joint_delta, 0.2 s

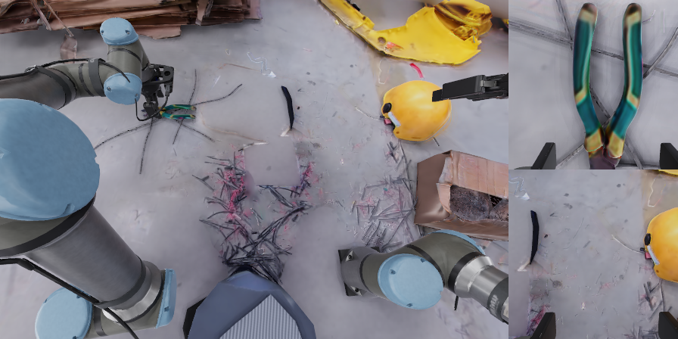R joints -74 -55 -112 -79 83 15, 371 -443 408, 44 -1 -90, -1 -100 0, 87. L joints -86 -118 -99 -52 92 95, 620 288 47, 0 0 -100, -100 2 0, 88. Camera 115 17 758, 32 -8 -94, -8 -100 6

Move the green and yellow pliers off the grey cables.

L500497499503500500500
